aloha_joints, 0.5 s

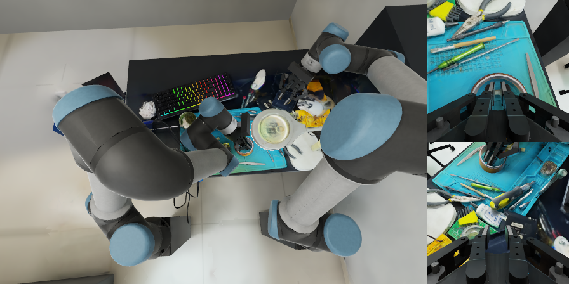R joints -196 -68 98 -94 -74 210, 524 -254 116, -32 38 -87, 76 64 0, 26. L joints -229 -62 125 -169 -122 42, 352 -88 30, -24 -53 -81, -97 16 18, 10. Camera 75 56 898, 32 0 -95, -5 -100 -2
[-4.000, -1.089, 2.186, -2.953, -2.126, 0.737, 0.11, -3.427, -1.187, 1.708, -1.643, -1.293, 3.665, 0.30]

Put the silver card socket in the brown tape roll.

[-3.948, -1.201, 2.169, -2.774, -2.153, 0.835, 0.29, -3.427, -1.187, 1.707, -1.643, -1.293, 3.665, 0.31]
